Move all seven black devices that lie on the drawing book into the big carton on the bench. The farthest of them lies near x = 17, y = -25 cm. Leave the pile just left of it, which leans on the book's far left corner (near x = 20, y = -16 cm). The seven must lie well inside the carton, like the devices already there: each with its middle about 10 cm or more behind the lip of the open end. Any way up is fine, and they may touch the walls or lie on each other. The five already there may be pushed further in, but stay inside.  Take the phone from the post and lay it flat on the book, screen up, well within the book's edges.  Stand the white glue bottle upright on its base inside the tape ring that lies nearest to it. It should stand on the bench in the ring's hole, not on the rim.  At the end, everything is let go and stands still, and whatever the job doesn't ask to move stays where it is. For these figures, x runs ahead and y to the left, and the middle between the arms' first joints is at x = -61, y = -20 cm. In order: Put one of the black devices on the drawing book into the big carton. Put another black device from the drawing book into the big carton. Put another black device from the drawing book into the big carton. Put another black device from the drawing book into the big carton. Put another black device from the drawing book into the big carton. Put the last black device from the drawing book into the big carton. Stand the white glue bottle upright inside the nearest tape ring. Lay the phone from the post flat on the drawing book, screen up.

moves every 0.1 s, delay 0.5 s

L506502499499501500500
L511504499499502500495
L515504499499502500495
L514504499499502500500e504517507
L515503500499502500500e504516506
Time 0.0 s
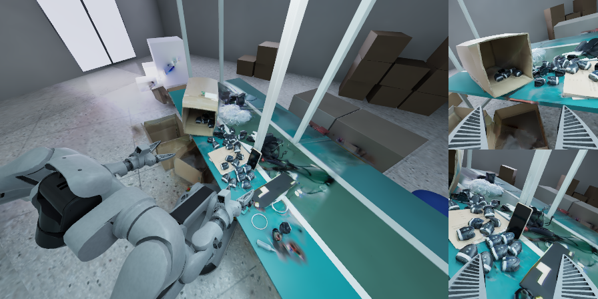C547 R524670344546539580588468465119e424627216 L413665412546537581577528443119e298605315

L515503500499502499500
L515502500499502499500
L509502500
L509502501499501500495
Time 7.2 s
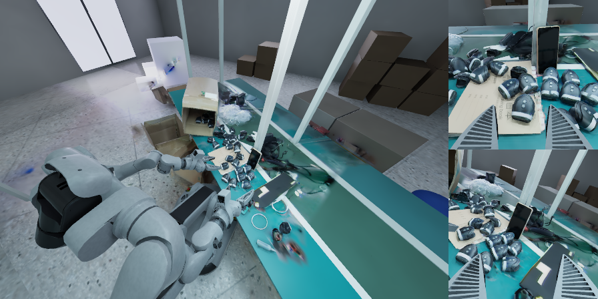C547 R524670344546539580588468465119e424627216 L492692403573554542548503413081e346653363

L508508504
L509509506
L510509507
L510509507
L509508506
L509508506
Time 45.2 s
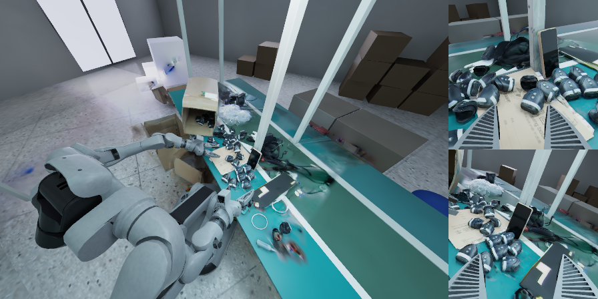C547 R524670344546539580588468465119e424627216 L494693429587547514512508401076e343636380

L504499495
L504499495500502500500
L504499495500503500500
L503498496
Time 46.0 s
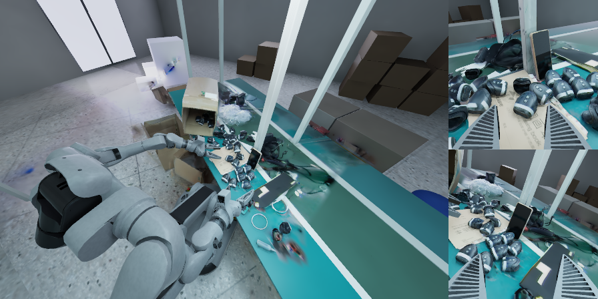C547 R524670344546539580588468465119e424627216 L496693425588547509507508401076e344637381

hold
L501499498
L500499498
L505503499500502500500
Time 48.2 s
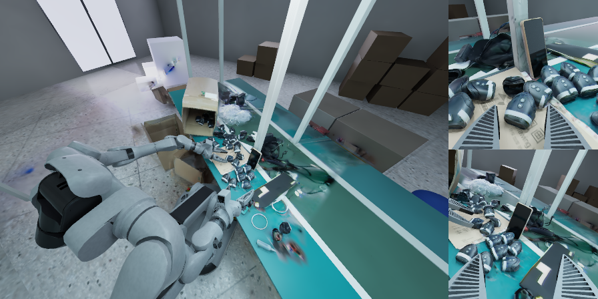C547 R524670344546539580588468465119e424627216 L509703425588547500497507400076e359640385

L503503500
L503503501
L503502501
L503502500
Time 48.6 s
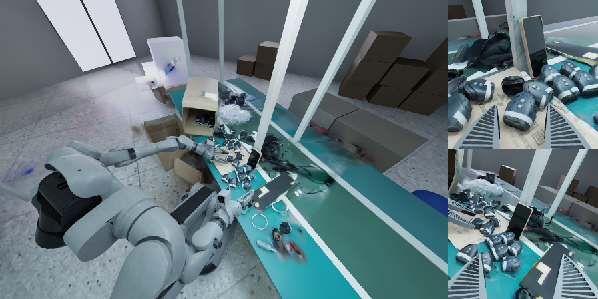C547 R524670344546539580588468465119e424627216 L510705425589546500496508400076e361640385

L503503500
L503503500
L504503500
L504503500
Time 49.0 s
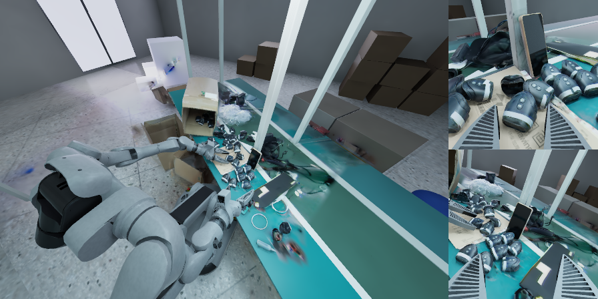C547 R524670344546539580588468465119e424627216 L511706425589546500496508400076e363641385

L502501501500500500495
L501500501500500500495
L500500500500500500494
L500500500500500500494
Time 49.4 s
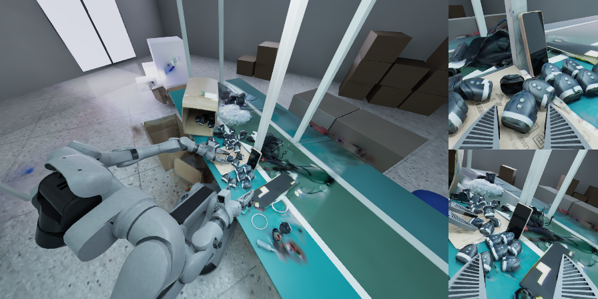C547 R524670344546539580588468465119e424627216 L513708425589546500496508400076e364641385

L500499500500500500494
L500499500500500500494
L500500500500500500494
L499500500500500500494
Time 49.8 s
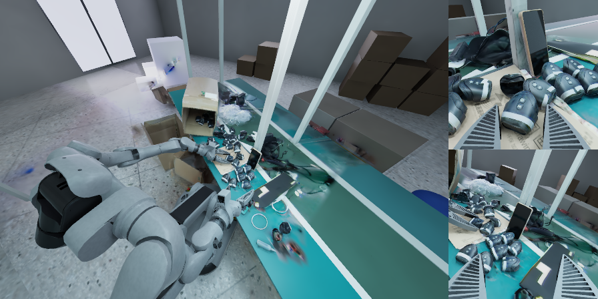C547 R524670344546539580588468465119e424627216 L513708425589546500496508400071e365641385

L499500500500500500494
L500500500500500500494
L500500500499500500494
L500500500499500500495
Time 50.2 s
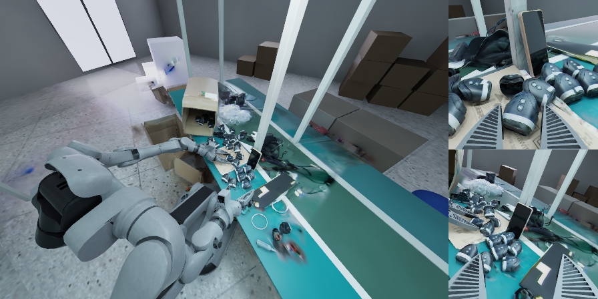C547 R524670344546539580588468465119e424627216 L513708425589546500495508400062e365641385

L500501500500500500495
L500500500500500500507
hold
hold
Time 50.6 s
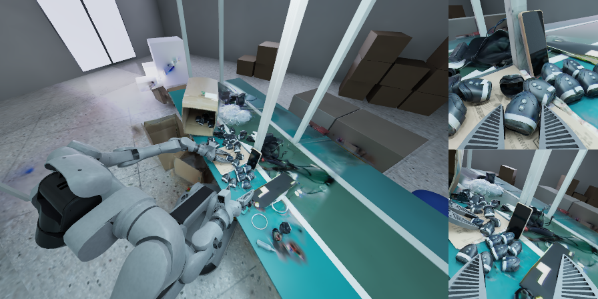C547 R524670344546539580588468465119e424627216 L513708425589546500495508400057e365641385

hold
L493489500
L487477500
L488470502
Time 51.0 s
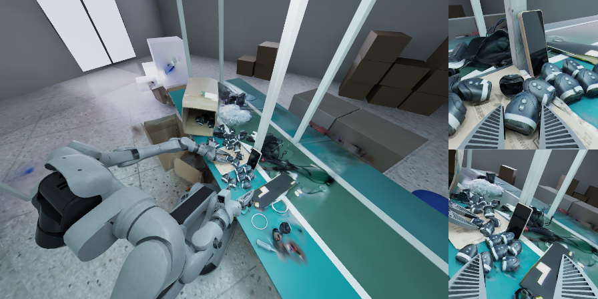C547 R524670344546539580588468465119e424627216 L513708425589546499495508400057e365641385

L492469502500499501500
L492477505500497501500
L491487509500495500500
L489494509500495501500
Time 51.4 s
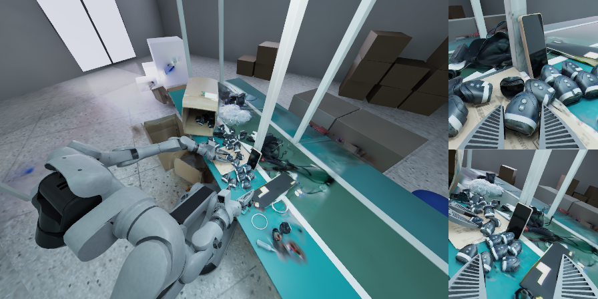C547 R524670344546539580588468465119e424627216 L512704425589546499495508400057e363641386

L489496508500495501500
L491495508500495500500
L490498508500495501500
L489500509500494501500
